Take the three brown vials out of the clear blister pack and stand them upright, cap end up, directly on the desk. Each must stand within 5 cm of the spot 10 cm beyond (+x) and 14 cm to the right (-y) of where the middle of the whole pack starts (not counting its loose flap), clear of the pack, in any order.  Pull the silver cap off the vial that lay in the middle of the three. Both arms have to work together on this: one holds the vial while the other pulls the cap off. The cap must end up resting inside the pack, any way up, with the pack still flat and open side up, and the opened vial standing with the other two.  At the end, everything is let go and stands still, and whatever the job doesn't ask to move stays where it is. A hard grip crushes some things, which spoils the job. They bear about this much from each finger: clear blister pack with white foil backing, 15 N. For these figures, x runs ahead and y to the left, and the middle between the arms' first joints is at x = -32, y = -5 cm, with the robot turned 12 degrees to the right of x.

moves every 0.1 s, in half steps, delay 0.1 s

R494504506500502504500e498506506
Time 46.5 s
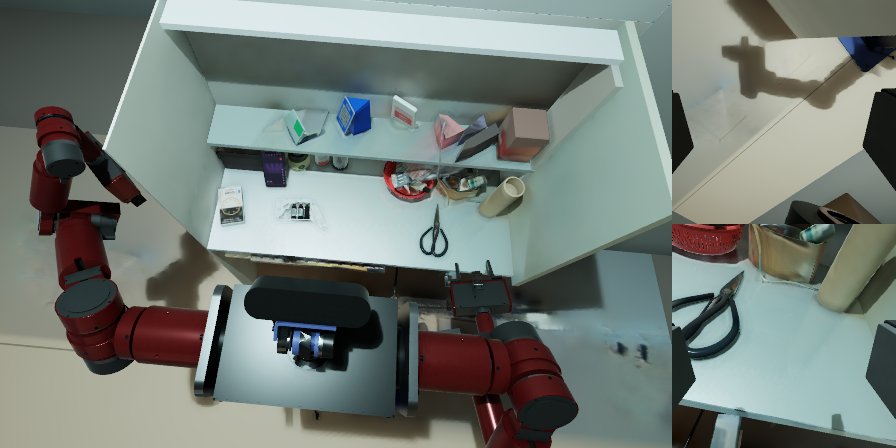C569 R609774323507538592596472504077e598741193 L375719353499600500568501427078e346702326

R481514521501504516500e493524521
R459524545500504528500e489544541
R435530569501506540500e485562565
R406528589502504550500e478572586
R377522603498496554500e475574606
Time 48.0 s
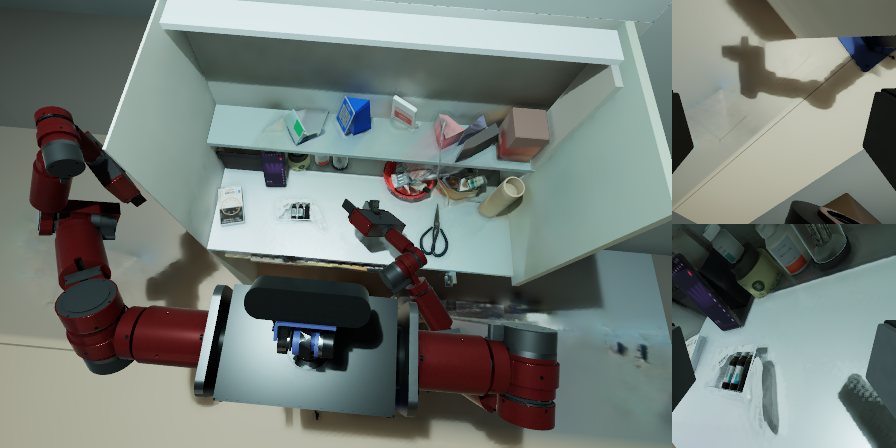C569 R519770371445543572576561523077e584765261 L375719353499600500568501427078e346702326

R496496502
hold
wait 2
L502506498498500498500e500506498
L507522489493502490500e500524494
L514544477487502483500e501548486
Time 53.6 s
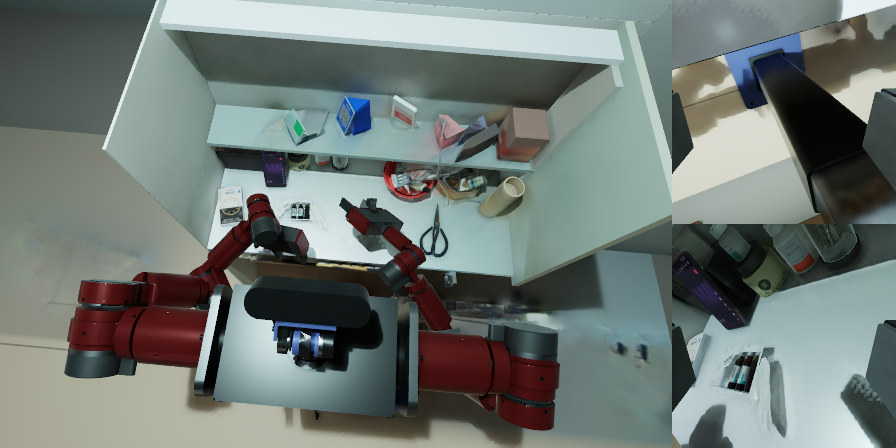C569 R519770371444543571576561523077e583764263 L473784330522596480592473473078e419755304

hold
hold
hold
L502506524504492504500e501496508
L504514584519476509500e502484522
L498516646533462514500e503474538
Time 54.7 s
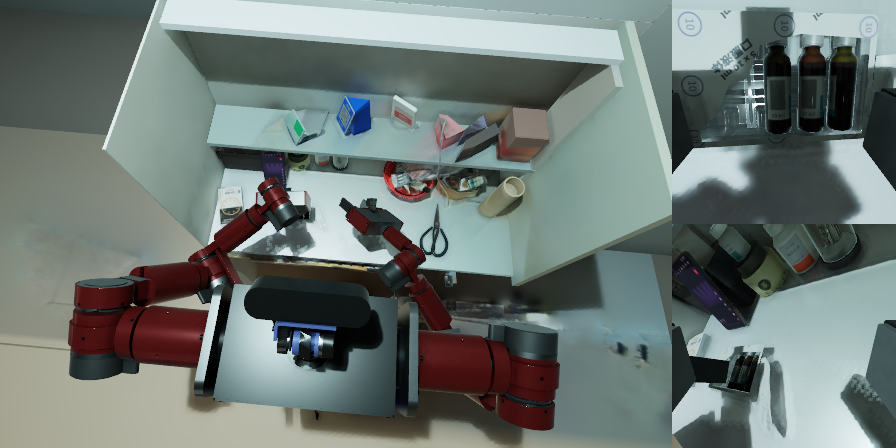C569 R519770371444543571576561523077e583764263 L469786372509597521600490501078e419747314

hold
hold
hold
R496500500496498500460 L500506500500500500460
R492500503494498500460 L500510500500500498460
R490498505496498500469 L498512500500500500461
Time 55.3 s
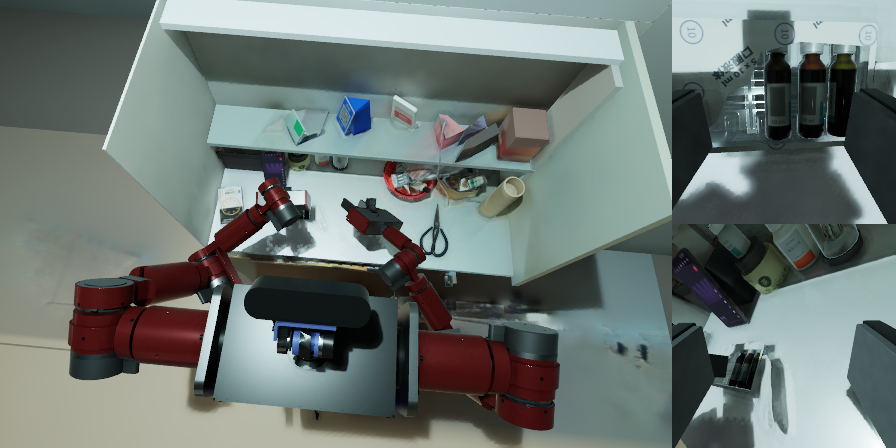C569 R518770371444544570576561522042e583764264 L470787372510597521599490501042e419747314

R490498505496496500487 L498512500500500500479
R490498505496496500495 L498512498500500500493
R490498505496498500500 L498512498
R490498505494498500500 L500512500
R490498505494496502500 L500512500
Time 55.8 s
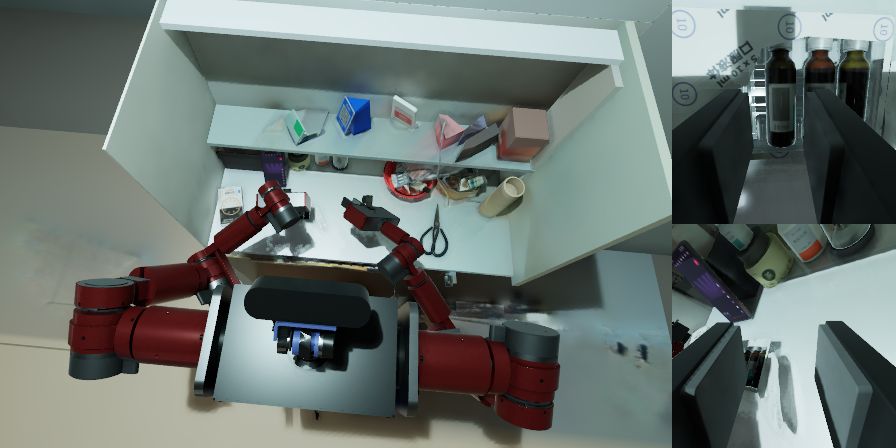C569 R515770372442547566575563522030e583763268 L469790372510597521599490501022e418748313

R492498505496496502500 L498512498
R492500505496498500500 L498512498
R490500505496498500500 L500514500
R490498503496496500500 L500516500
R492498505494496500500 L498512500
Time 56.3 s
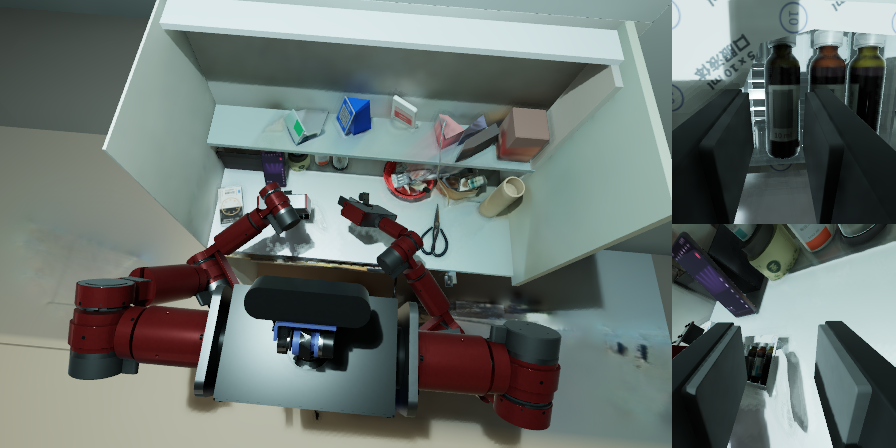C569 R512770373439550561573565521030e582762273 L470794372510597521599490501022e418749312

R492498507 L496510500
R490496505496498500500 L496508498
R490498503494496500500 L494508498
R490498505496498500500 L496508500
R490498505496498500500 L496508498
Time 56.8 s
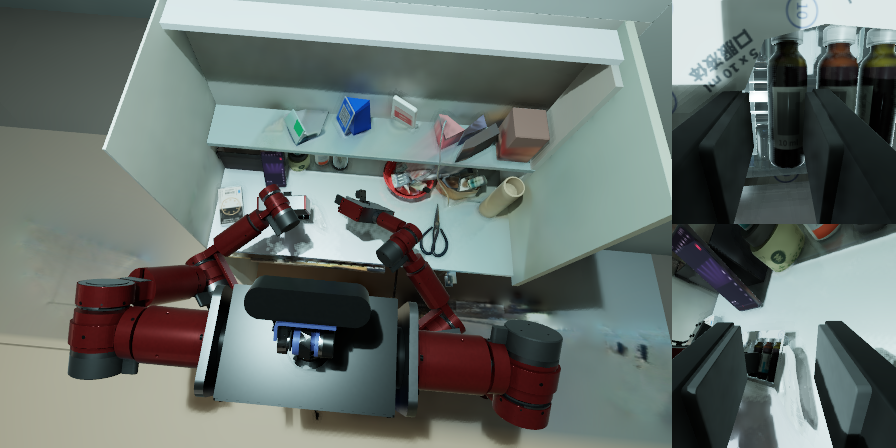C569 R510770374437552557573566520030e581760278 L469795372510597522599489501022e417750311

R490498505494496500500 L496510498
R492498505494496500500 L498508500
R490498505 L498504500
R490498505496498500500
R490498505494496500500 L500500500500500500490
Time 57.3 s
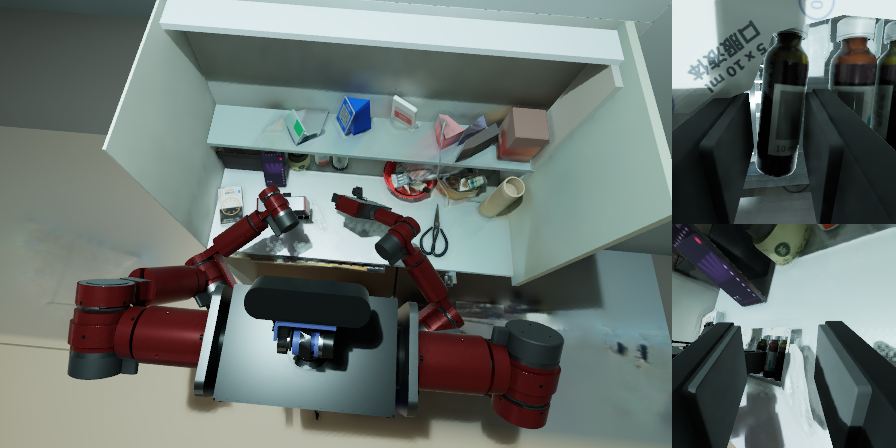C569 R507770374435555552572567518030e580758282 L468797372510597521599490502022e416750311

R490498507496496500500 L500500500500500500490
R492498505496498500500 L500502500500500500495
R492498503494498500500
R490498505494496500500
R490498505 L500500498500500500506
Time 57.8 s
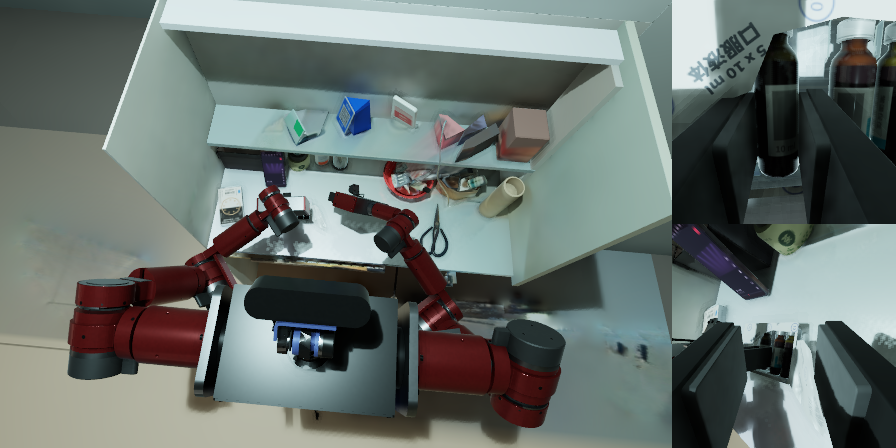C569 R504769376433557547571569517030e579756286 L468797372510597521599490502017e417749312

R490498505496498500500 L500496502492500499500
R490500505494496500500 L501490508484500499500
R490498505496496500500 L507484510476500500500
R490498505496498500500 L513480507468500500500
R490498505494498500500 L513476507468500500500
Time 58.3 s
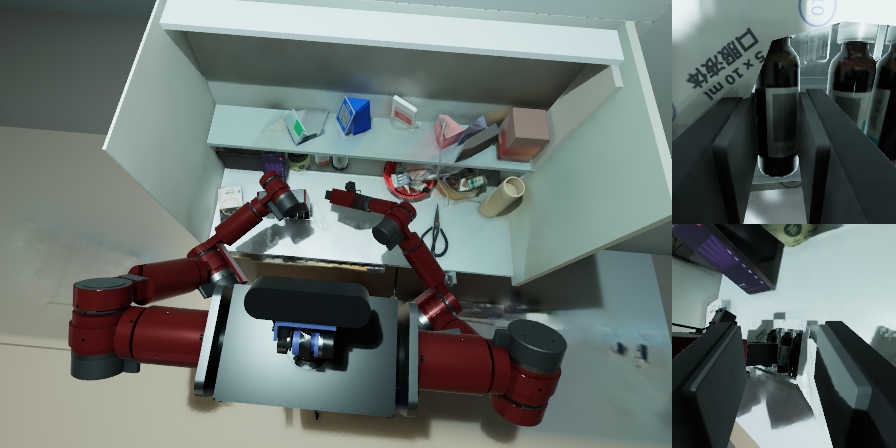C569 R502769377432559543570569516030e578753290 L469796372510600501599490504017e420742318

R490498505494496500500 L511476507470500498500
R490498505496496500500 L506484496484498499500
R492498505496498500500 L503488484
R492498503496498502500 L505488486508506493500
R490498503496498502500 L504478498515514487500e467542486
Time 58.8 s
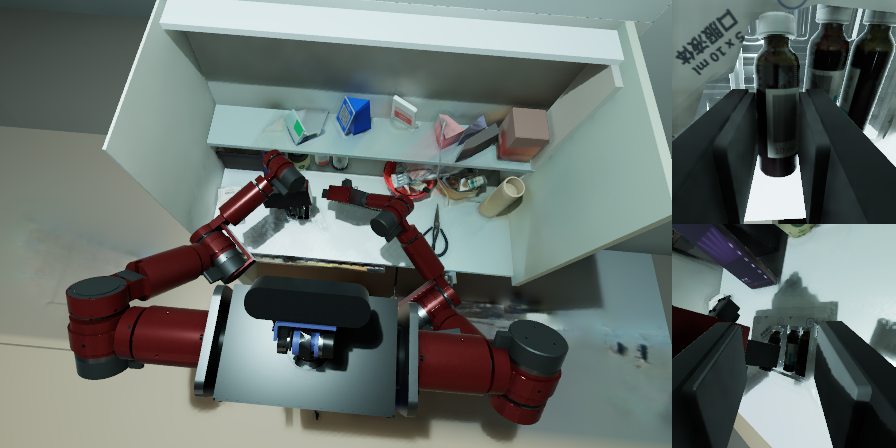C569 R499769377430561538569571514030e577750294 L471791371512599491599488503017e423734324

R490498505494496500500 L506480502515512487500e469530492
R490498505494496500500 L506484506511510491500
R490496505496498500500 L508486505515514487500
R490498505496496500500 L508486505523518482500
R490498505496496500500 L508490503523518482500
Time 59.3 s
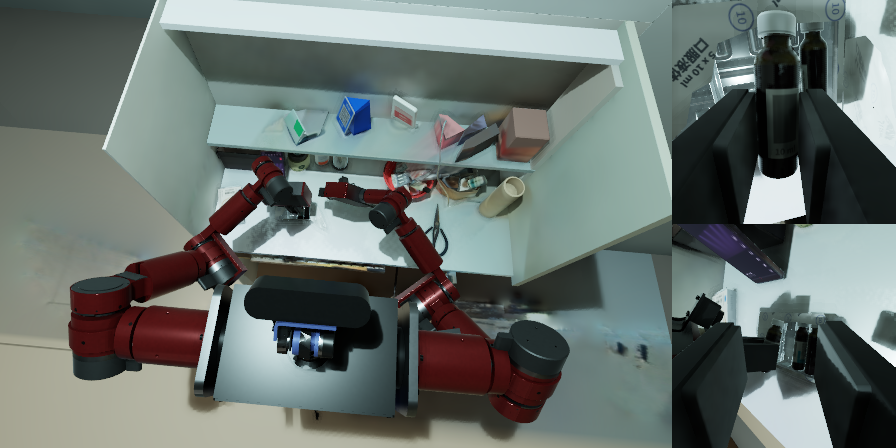C569 R496769378429562532568572513030e576746298 L473786372525597504596475486017e416742320

R492498505496498500500 L508492503521518482500
R490498503494498500500e505484520 L510490503523518482500
R490498505494496500500e506482522 L510486503523518482500
R498500506 L504494500511510489500
R496498502 L504496502509508491500
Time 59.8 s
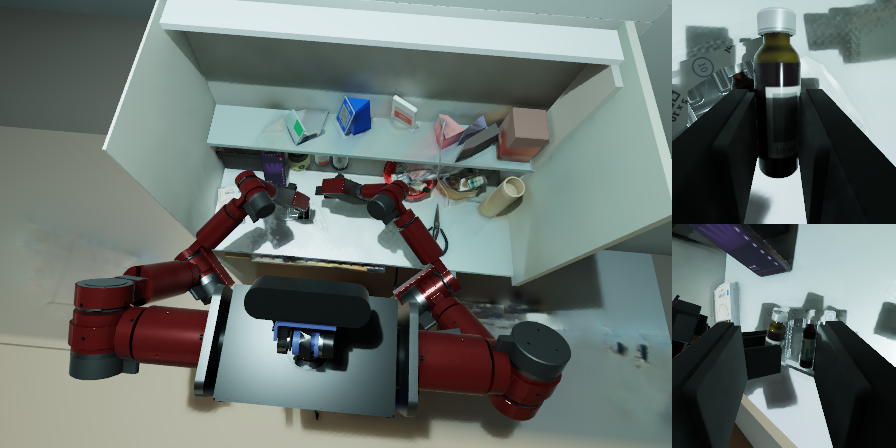C569 R494769379428563528568573511030e576743302 L476783373541589517588466466017e408750314

R494500502498498500500 L510488505515514487500
R494500502 L506490504513512489500
R494498502496498500500 L506492502513510491500
R494500502 L508492501513510491500
R496498504 L506492502511508491500
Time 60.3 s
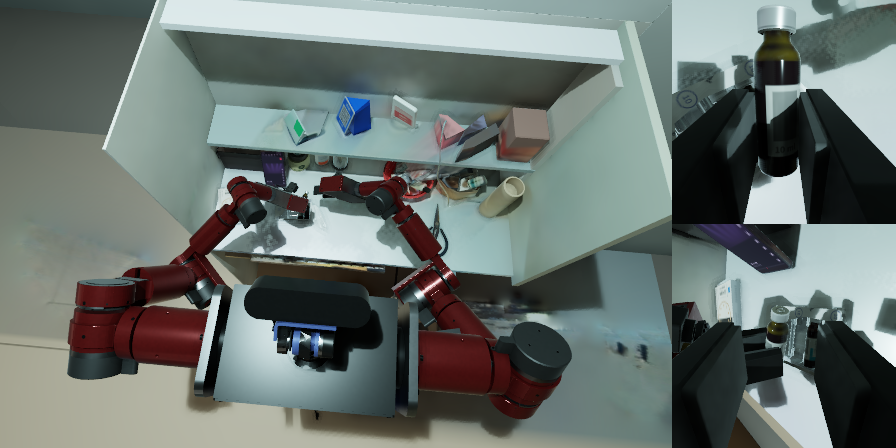C569 R493769380427564525567573510030e575740304 L479780374553582523579462452017e404753311

R496498500498498500500 L504492502509508491500
R496498500e505488512 L504494502508508493500
R496498502498500500500 L504494502508506493500
R500502504 L504494502508506493500
R498500502498498500500 L504496502508506493500
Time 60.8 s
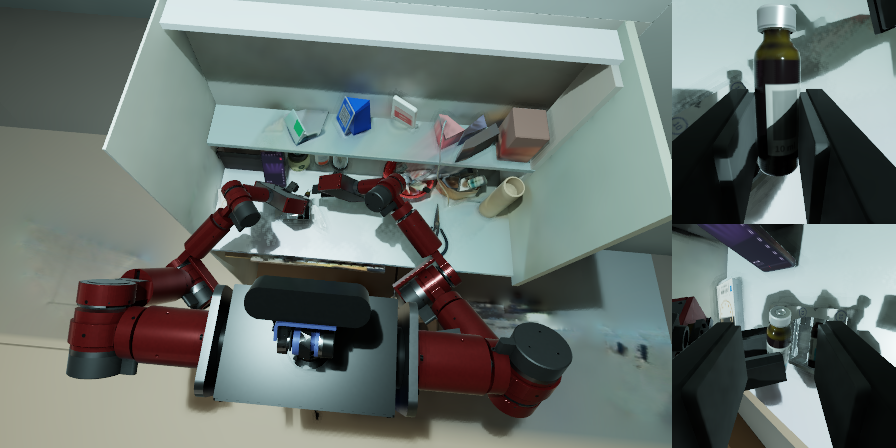C569 R492768380427564523567573509030e575739306 L480778374561575526572461443017e401755309

R496500500 L504496502508506495500
L502496500506506496500
L502496502504504496500
R498500502 L500498502504502498500
R498500502498498500500 L502498500504502498500
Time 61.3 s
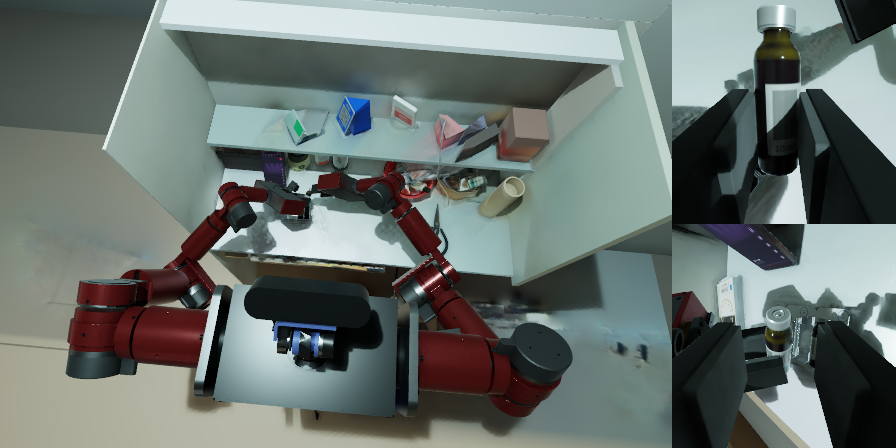C569 R491768380427564522567574510030e575737307 L481776375565572527568461438017e399756308

R498500500 L502496500504504496500
R498498502 L502496502506504496500
R496500500 L502496502506504498500
L504496500504504498500
R498500500498500500500e507490510 L502496502504504496500
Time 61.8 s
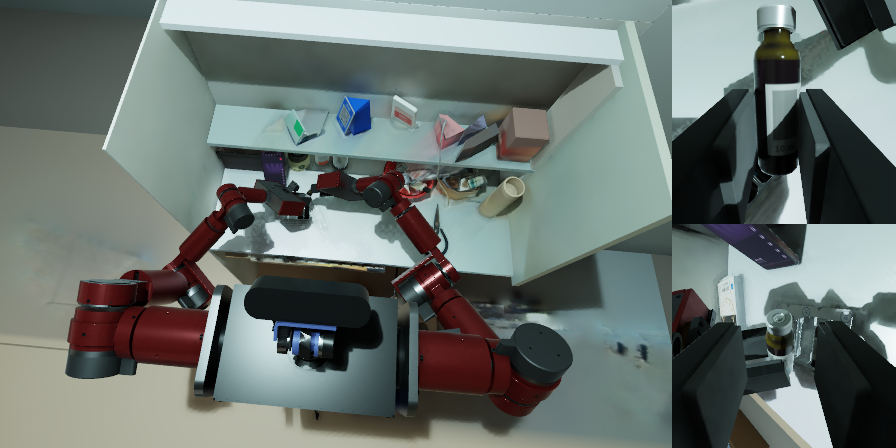C569 R490768380426564521567574510030e575736308 L482775375568568527565462434017e397757307

Re507488510 L502496502506504496500
R502502504498498498500 L502498500506504496500
L502498500504504496500
hold
hold
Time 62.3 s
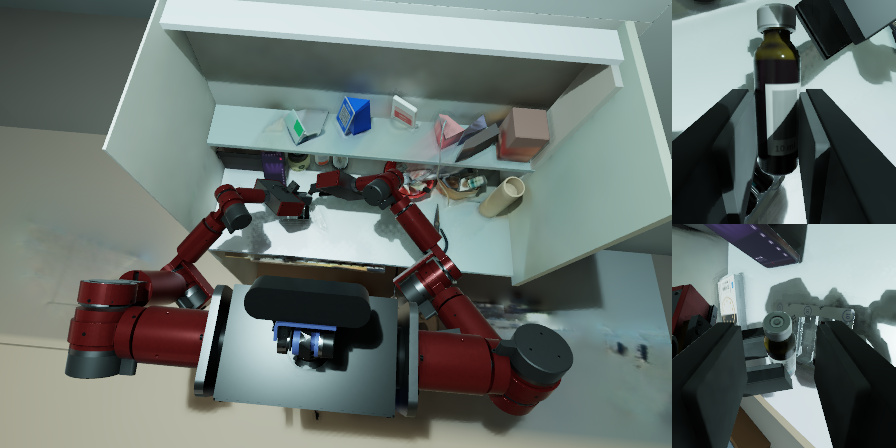C569 R490768380426564520567574509030e575735309 L483775375572564528561462430017e396757306

hold
hold
hold
hold
hold
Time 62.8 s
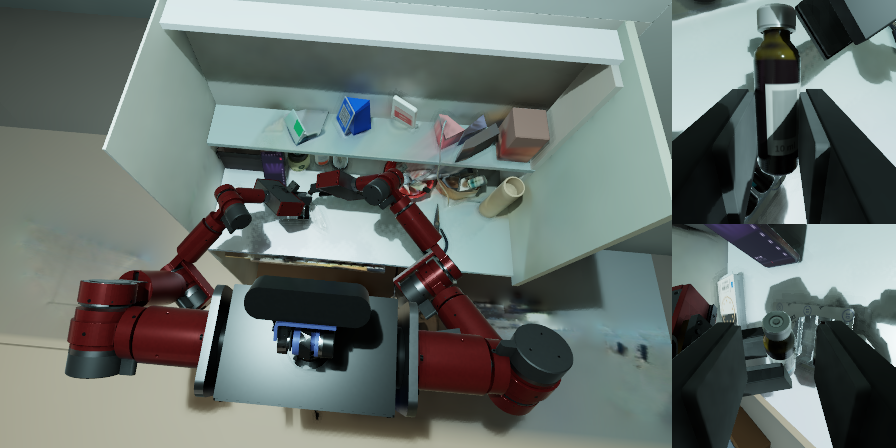C569 R490768380426565520567574509030e575734309 L483775375571564528561462430017e396757306

R490506505
R482512507502500496500
R480512505
R482512505
R484510503
R486510503
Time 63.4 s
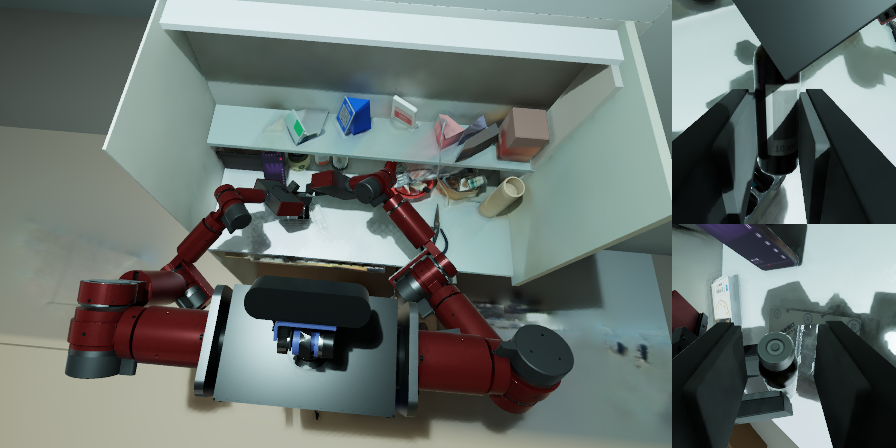C569 R486772382428566520568572509030e571731310 L483775375571564528561462430017e396757306

R490508503
R492504501
R496502500
hold
R498500500500498500482
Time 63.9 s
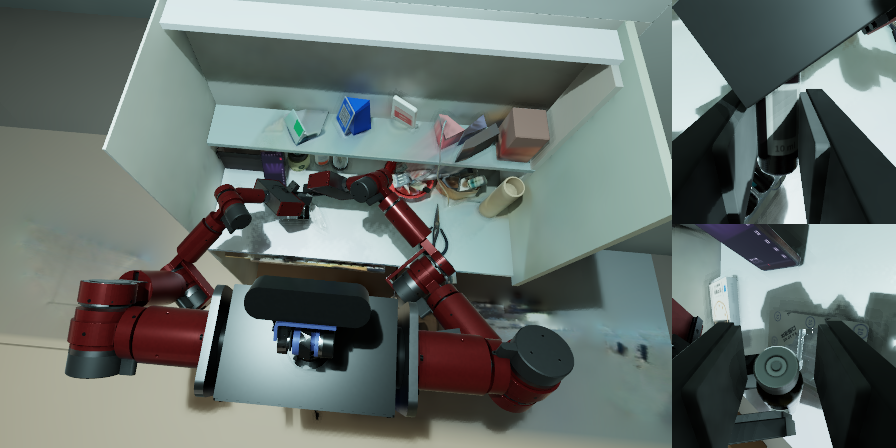C569 R484773383428566520568572509030e569730310 L483775375571564528561462430017e396757306

R498500500500498500482
R500498500500500500495
hold
R500500500500500500495
R500500500500500500505 L500500500500500500514
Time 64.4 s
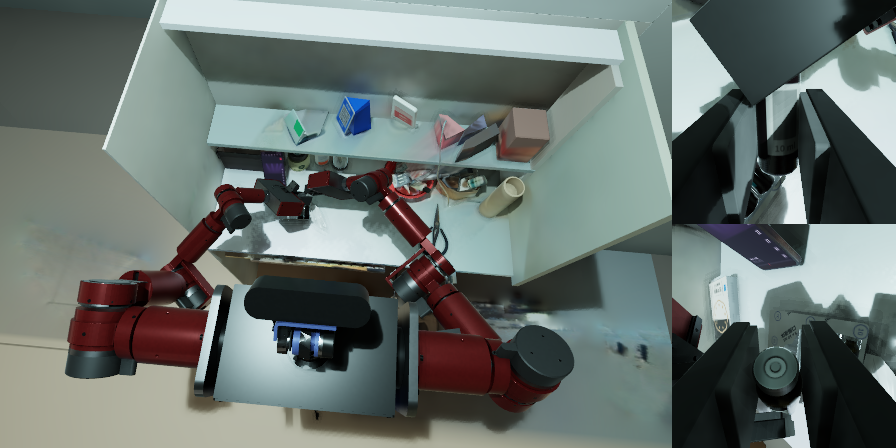C569 R484773383427566520568572510017e569729310 L483775376572564528561462430017e396757306

L500500500500500500505
L500500500500500500495
hold
hold
hold
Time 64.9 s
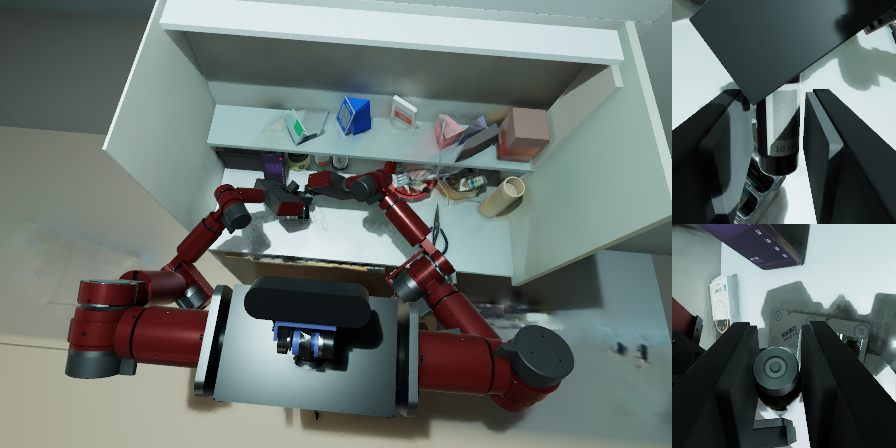C569 R484773383427566520568572510017e569729310 L483775376572564528561462430022e396757306

hold
R506508504 L494494496
R515514507 L485490493
R517514513 L488500495494492506500
R515512519e505480514 L490510497489482511500
R511508519510498493500e509490507 L496510496489480511500
R513508519521496486500 L498514496489482513500
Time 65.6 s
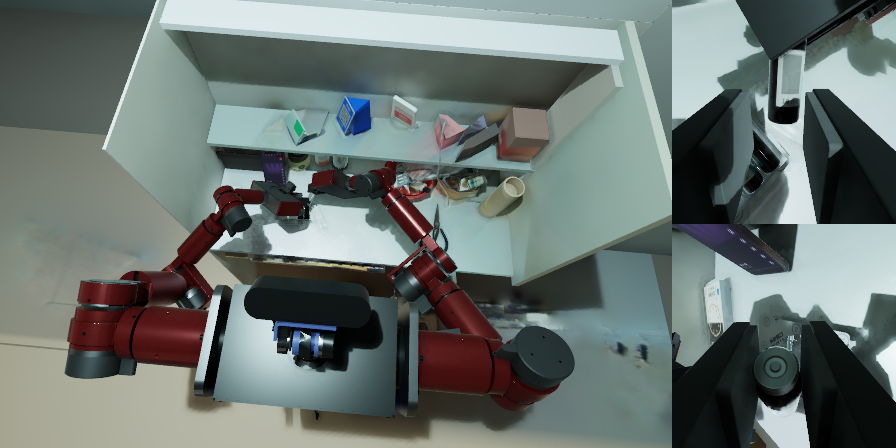C569 R488776386429567521570571513017e570728311 L479776375563571531571463440022e398758306

R511508515527494486500 L500516496489482513500
R511512517529494486500 L498516496489482511500
R511514517525494486500 L498514494489484511500
R511512517523494486500 L498512496489482511500
R511510519523494488500 L500510498489482511500
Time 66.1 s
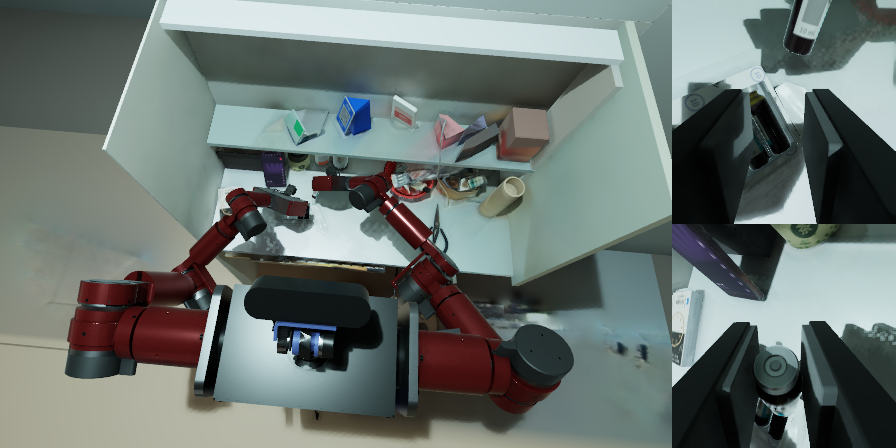C569 R490778391435568534576557532017e572731310 L478780374550581532583466456022e405757306

R511512519521494488500 L500512496489482511500
R513512519521496488500e514502503 L500512498489482511500
R512512521521496488500e518502503 L500512498489484511500
R518516523521496486500 L500510498491484511500
R513510519519496489500 L498510496491484511500
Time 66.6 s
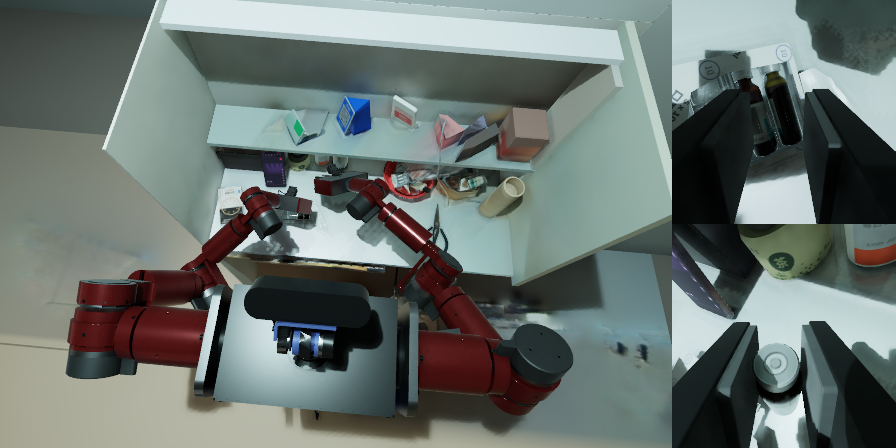C569 R493780397441567546580539546017e574732309 L477784373534589530593472475022e413754308

R507508510512496493500 L500504498494492506500
R507506510512496495500 L502504500496494504500
R509506513516496493500 L498508498494490506500
R509508511512498493500e513496507 L500506498494490504500
R507508512512498493500e513492509 L500504500494492504500
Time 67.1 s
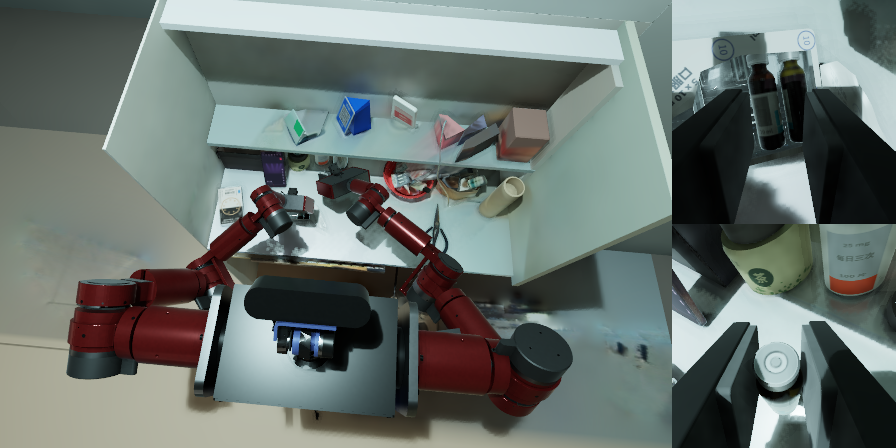C569 R495782401444563553580527553017e575734309 L476787372525593527597478487022e417752309

R511508515513498491500 L500506498494492506500
R509506511512498493500 L500504500496492504500
R507506508508498495500 L500502500496494502500
R505506508508498495500 L500502498496496502500
R505504508508498495500 L500502500498496502500
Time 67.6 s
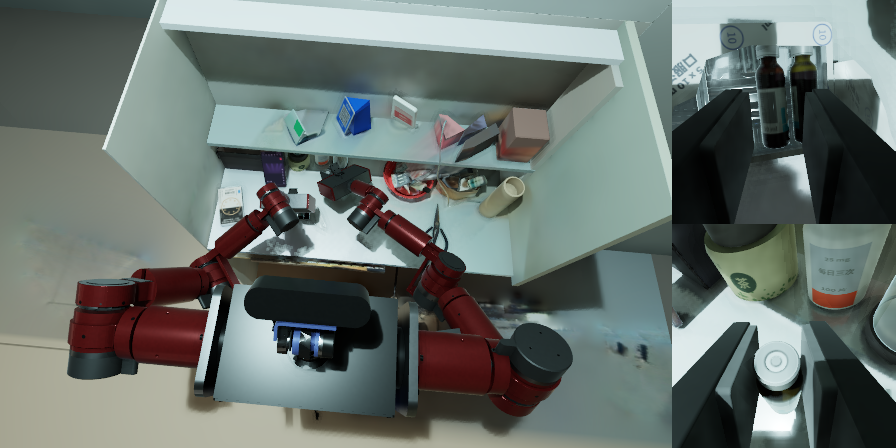C569 R497783404446561559580516558017e576733309 L475788372519595524598482494022e420750310

R504506506508498495500e511492507 L500504500498496502500
R502504506508498495500e511492509 L500502498498496502500
R509504507506498494500 L500502500498496502500
R504502506506500498500 L502502500498498502500e497492512
R502502506 Le495494512
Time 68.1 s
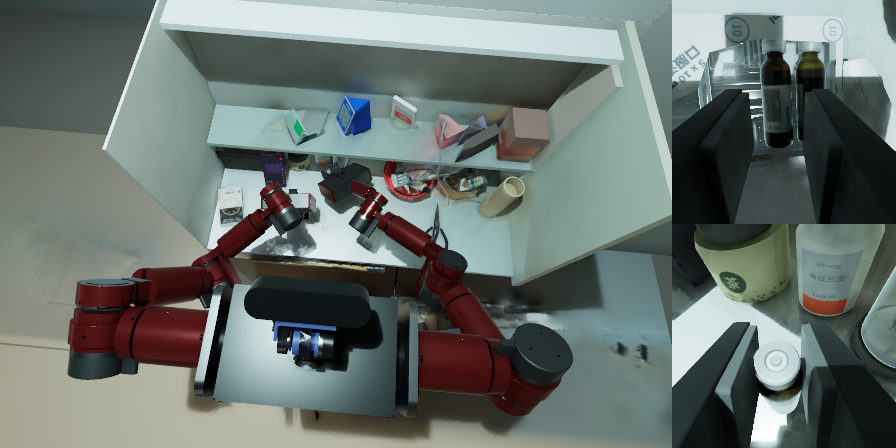C569 R498784406447558562580509559017e577733310 L476789372516596523599484498022e421749310

R502504502502498498500 L496500502500498502500
R502502504504498496500
R502502506504500498500 L500500500498498502500
R502502504504500498500e506496506 L500502500
R502502502504498498500e508496505
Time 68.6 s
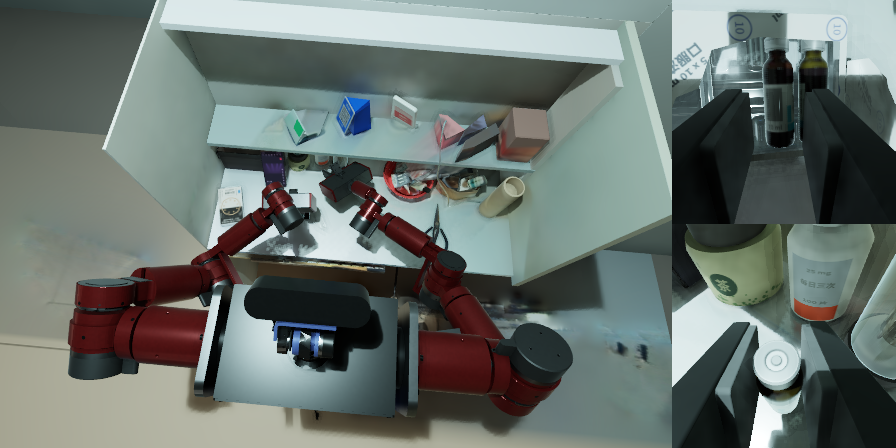C569 R498785406448558563580506560017e577733310 L475789372515596523599485499022e421748312

R506502506506498498500 L500502498498496502500
R502502504504500498500
R502504502504500498500 L500502500e495496508
R500502504 Le493496511
R502504504502500498500 L496502500498498502500
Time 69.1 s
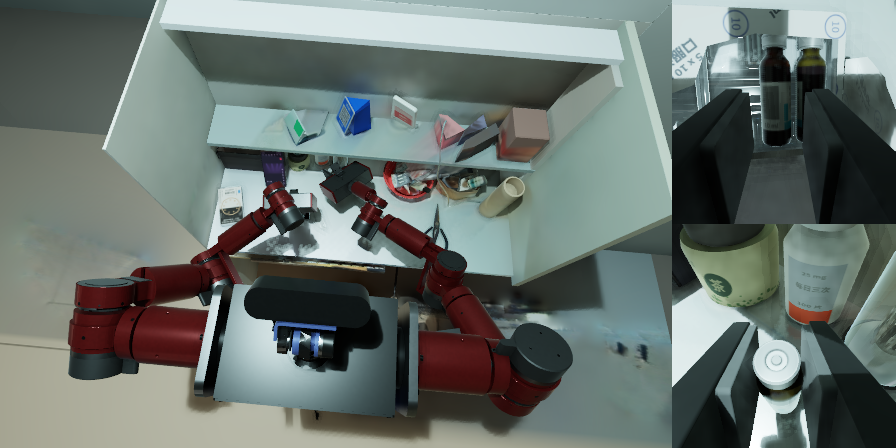C569 R499785408449556565579502561017e577733310 L475790372514597522599486500022e421748312

R502500504504498498500
hold
hold
hold
hold
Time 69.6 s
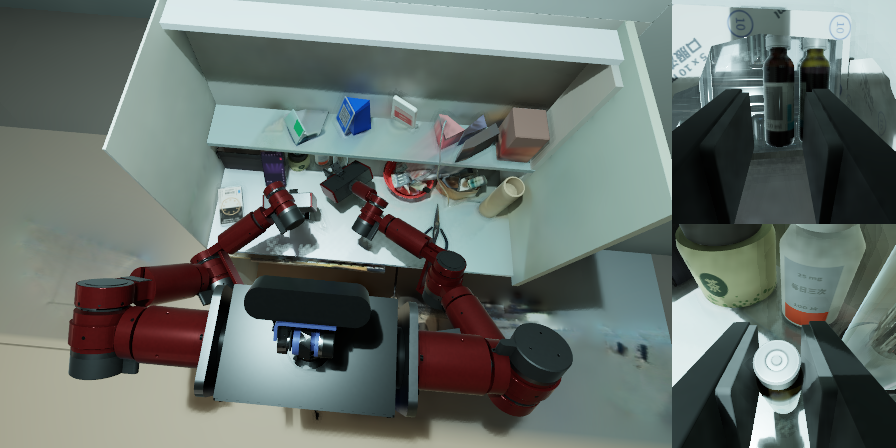C569 R499785408448555566579500562017e577733310 L475790372513597522599486501022e421747313

hold
R500508500 L498512500498498500500
R500514500502500498500 L498524502
R498512498 L498522500
R498510498 L498518498
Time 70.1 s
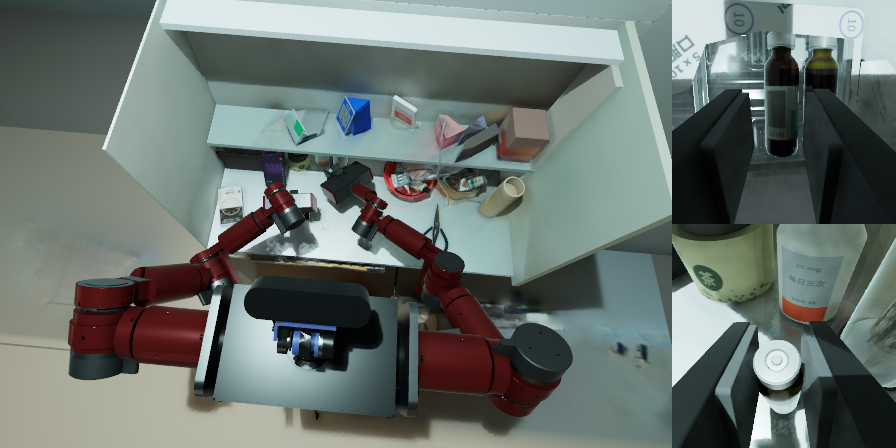C569 R500787408449555566579499562017e576734309 L475793372513597521599486502022e420748313

R500508500 L498514498
R500508500 L498510498
R500506498 L496508500
R498504498 L494508500
L494508498
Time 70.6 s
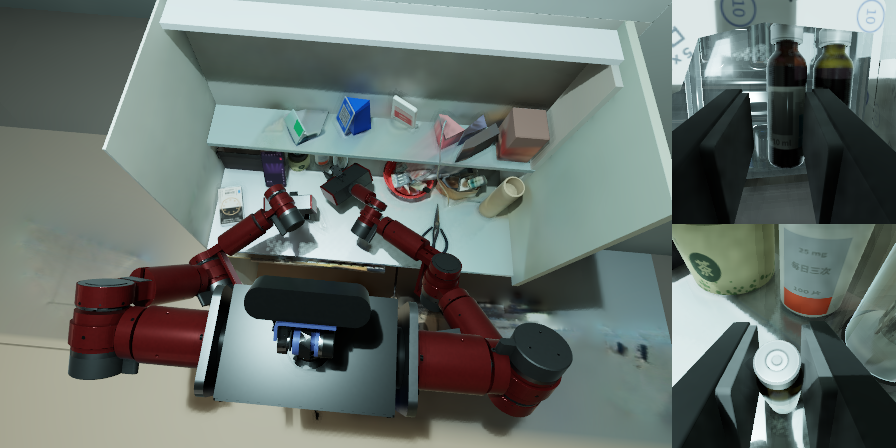C569 R499789408449555566579499562017e574734308 L475795372513597521599486502022e420749312

L496510498
R500500500500500500514 L498508498
R500500500500500500508 L498506498
hold
hold
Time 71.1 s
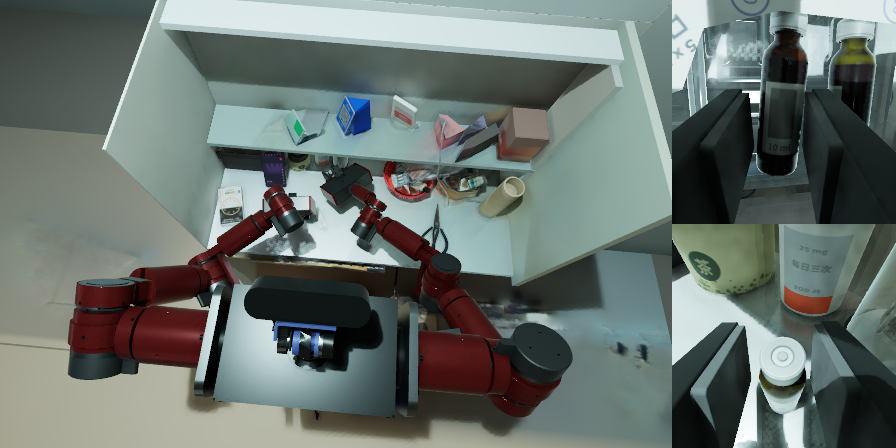C569 R499789408449555566579499562026e575734308 L474797372513597521599486503022e419749311

R506492494 L500502500500500502490
R511486485 L500502500500500502490
R515484487 L502500500500500500495
R513480489
R509478489
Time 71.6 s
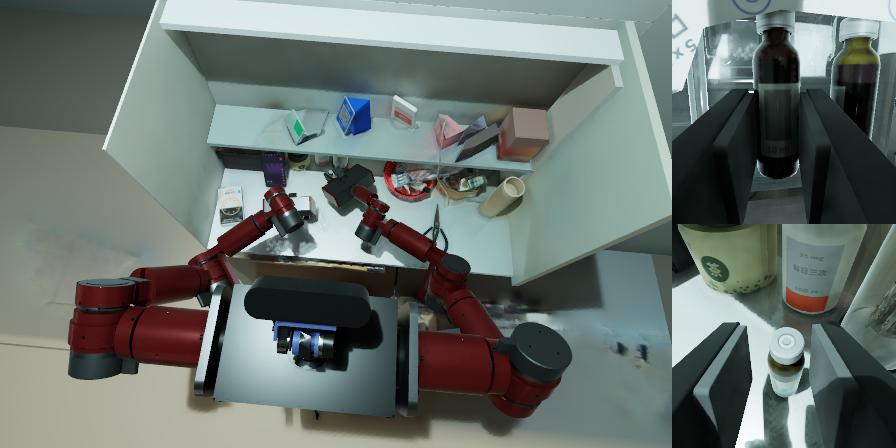C569 R501785405449555566579499562026e582737308 L474797372512597521599487502017e419749312

R507478487 L500500500500500500506
R501480486 L500494504492498501500
R497480484 L501490508484498499500
R493482482494500502500 L501484508476500498500
R491484483490500507500 L500480506470500498500
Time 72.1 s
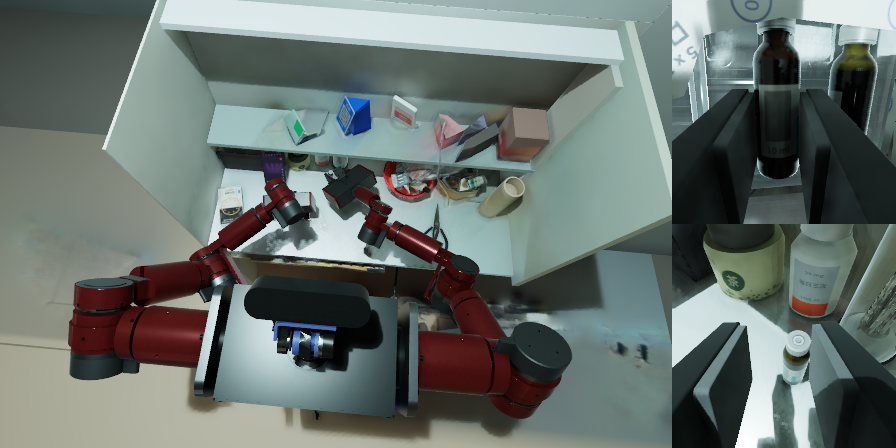C569 R501780401449557565579501562025e587738308 L473796372513599508599487505017e421743316

R489480485490500507500 L503478508470500500500
R491482483488500507500 L503480508468500500500e516406561
R489482483490498507500 L502484496482500499500e502454532
R489484485492498507500 L495486488
R487484485492500505500 L499490486514506495500
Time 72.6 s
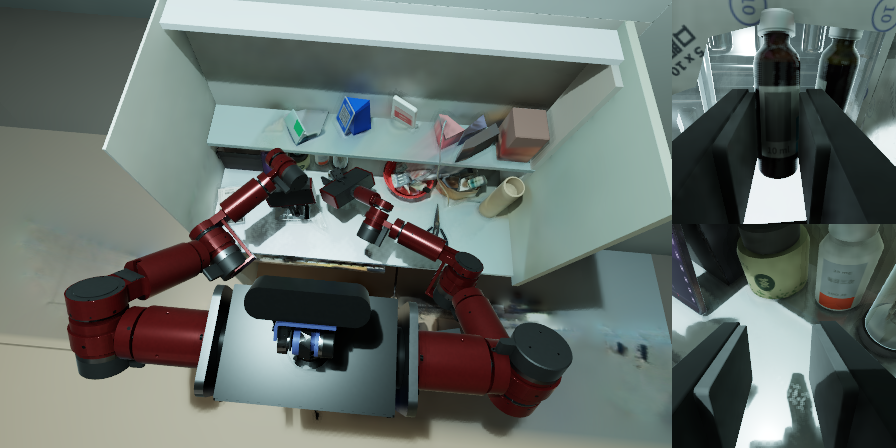C569 R498776396445559559578511562025e588736310 L474792372513598488599488507017e424730325

R487484483490500505500 L500482496525512488500
R485482481492500507500e492504497 L491490493521510488500
R487484483492500505500e491508493 L483492491518508493500
R483488481490498505500 L485496493521510490500
R483486481492498507500 L490498495525512488500
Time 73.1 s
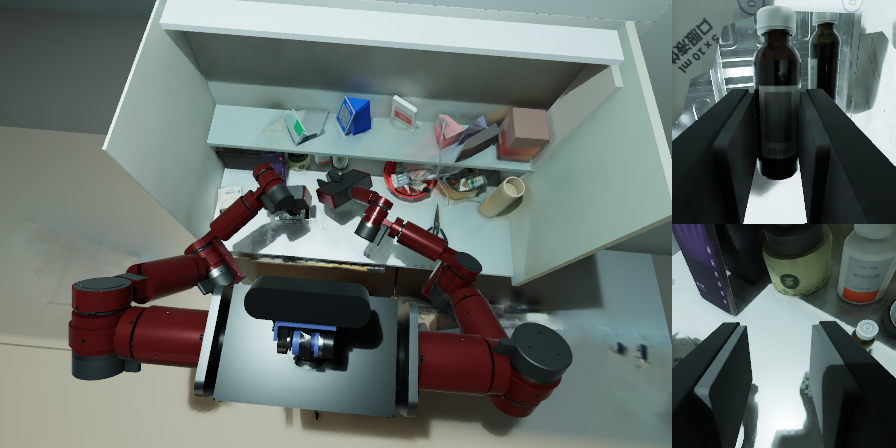C569 R495773391442561554577519560025e587736310 L472788370521597506598479495017e417744317

R483486483492500507500 L489500493527512488500
R483488483492500505500 L490500495527512488500
R481488481492498505500 L485502493527514490500
R481490483492500507500 L485500491527514490500
R479492483492500505500e481506491 L483500489527512488500
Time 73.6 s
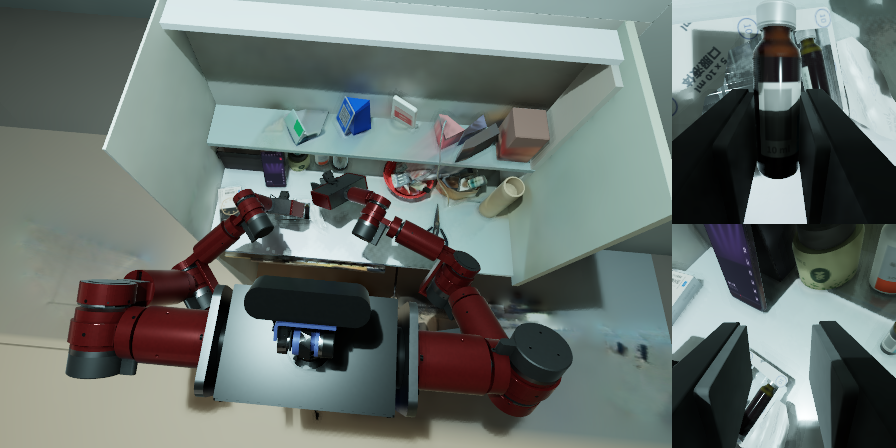C569 R490769386438562549575529559025e585736310 L470786369536588531592471475017e402757305

R479494483492498505500e479506491 L481500489527512488500
R475494482490498507500 L481502489527514490500
R477496484490500505500 L481500489527514490500
R477496486492500505500 L481500487525512488500
R477498486492500507500 L481502489527512488500
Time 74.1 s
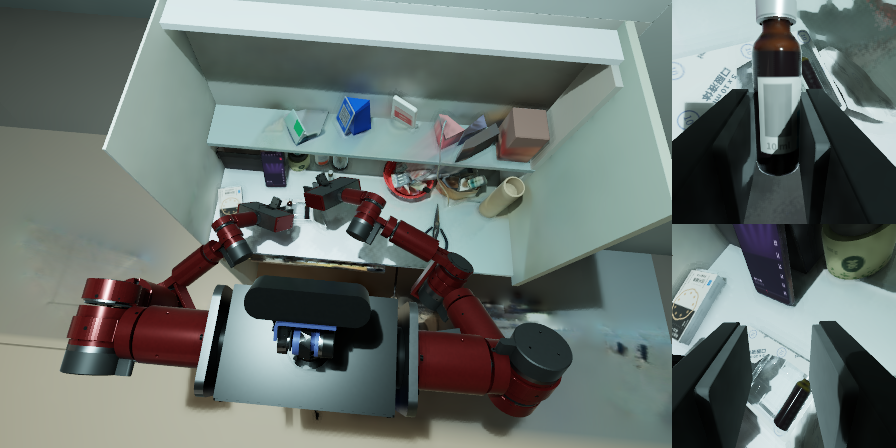C569 R484768381435563543574537557025e581736309 L466784367552571548584469455017e387764291

R477498486492500505500 L479502489527512490500
R477498484492500505500 L479502487525512490500
R477496486494500504500e479504489 L481500489527512490500
R479500485494498504500e477504490 L481502489526512492500
R483500489496498504500 L487506491514508495500e455488485
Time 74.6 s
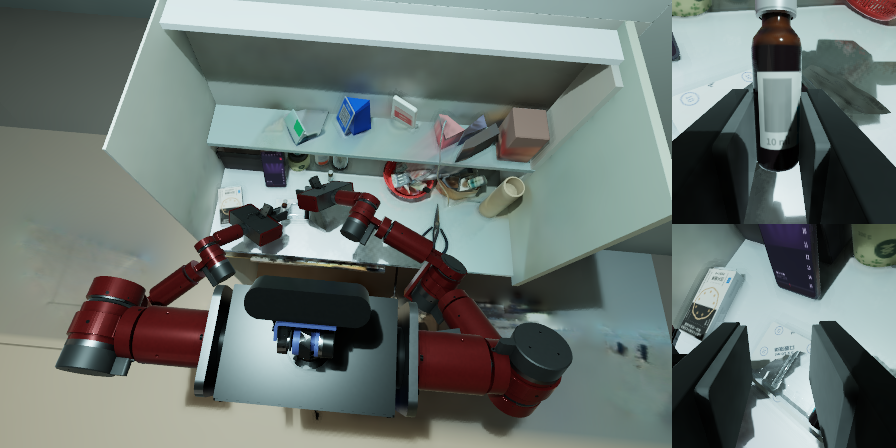C569 R478768378432563538571544555025e577736308 L462782365565549557574475437017e372765278

R487498493496500502500 L487504493512506495500e457486491
R485498489494500502500 L488498495520508493500
R485498491494500502500 L487502493518508495500
R485500493 L492506495506504500500
R485498491496500502500 L496506498
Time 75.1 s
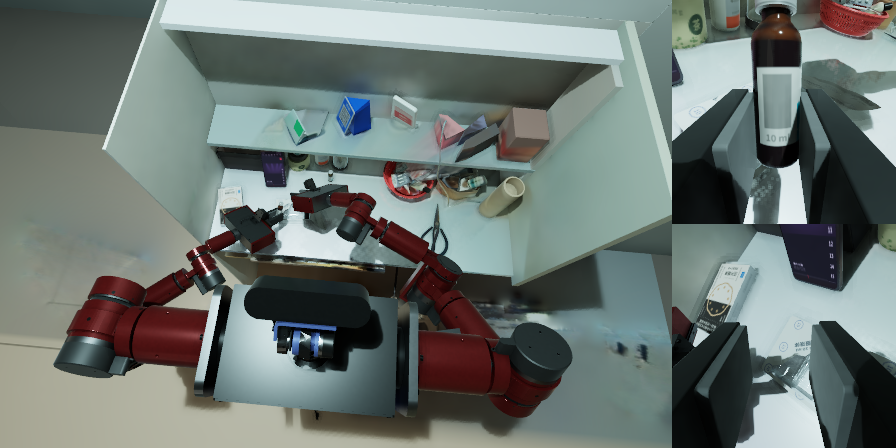C569 R474768375431563536571547553025e574735307 L460782364571539559569479431017e363763274

R487498491496500504500
R490500495
R492502495496500502500 Le487492511
R491500493 Le485492513
R492498495498500500500
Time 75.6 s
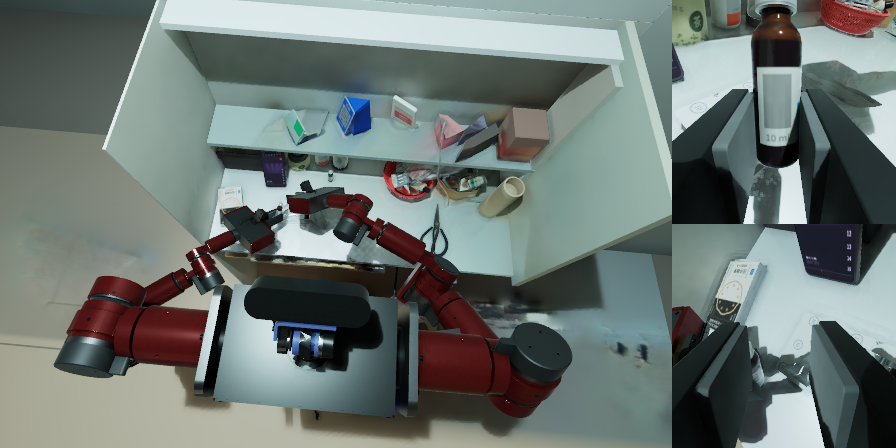C569 R472768374430562534569550551025e572735307 L460782364571539559569479431017e362762275

R492498497496500502500
R494498496
R496500496
R496500496
R494500496498500500500 Le489492511
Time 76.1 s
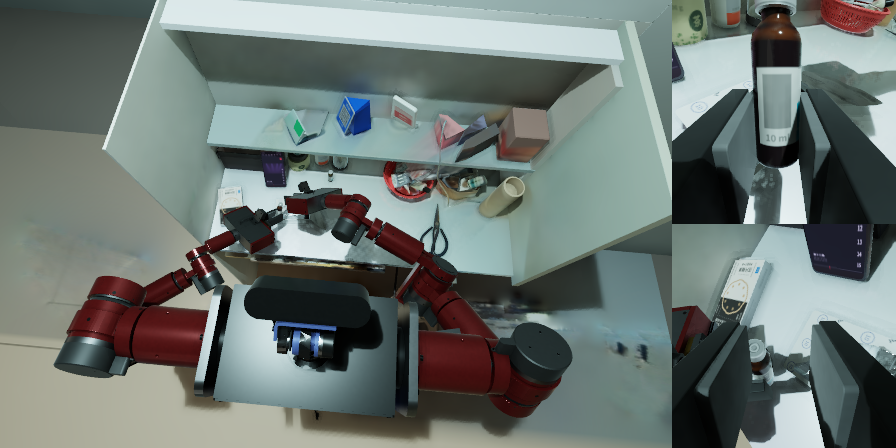C569 R470768372429562533569552550025e571735306 L460782364571539559569479431017e361761276

R494500496 Le487492513
R496498498
R496498498498500502500
R496500498
R496500498
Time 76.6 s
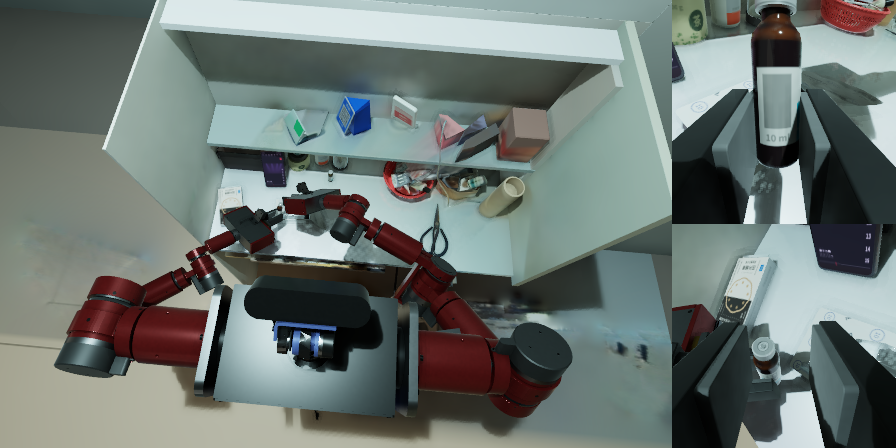C569 R469768372428562532568553550025e570734306 L460782364571539559569479431017e360761277

R496500496
R496500496498500500500
R496500498 Le489492511
R496498498498500502500 Le487492513
R496498496
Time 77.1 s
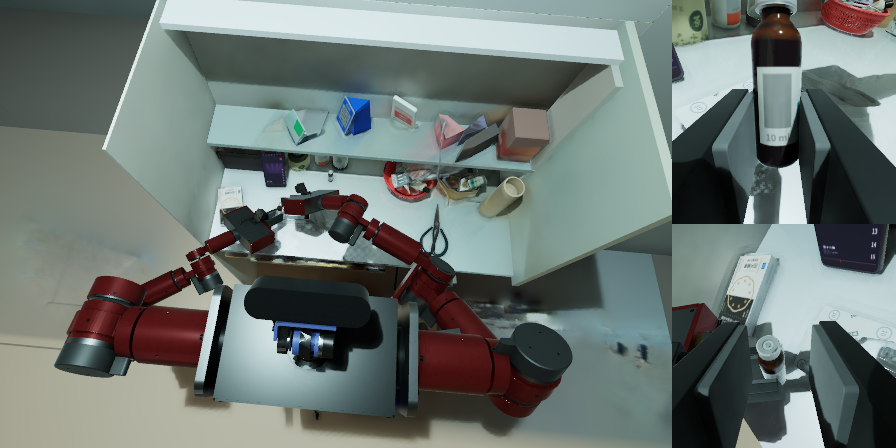C569 R468768371428562531568555549025e570734306 L460782364571539559569479431017e359760278

hold
hold
hold
hold
hold
